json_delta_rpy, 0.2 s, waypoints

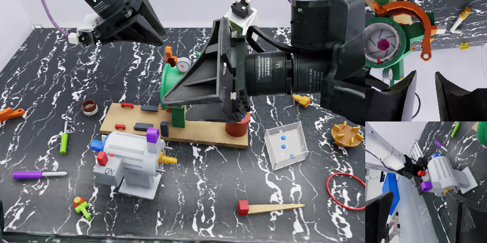R 180 11 209, 16 96 -24, 48 -29 -83, 83. L 396 84 184, 1 -54 -84, 100 -7 6, 29. Camera -104 -8 483, 67 5 -74, 6 -100 -2

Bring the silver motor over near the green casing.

{"right": {"position": {"x": -10.0, "y": 9.7, "z": -15.6}, "rotation": {"roll": 4.0, "pitch": -18.9, "yaw": -0.4}, "grip": 0.91}, "left": {"rotation": {"roll": 0.1, "pitch": 0.0, "yaw": 0.0}, "grip": 0.33}}
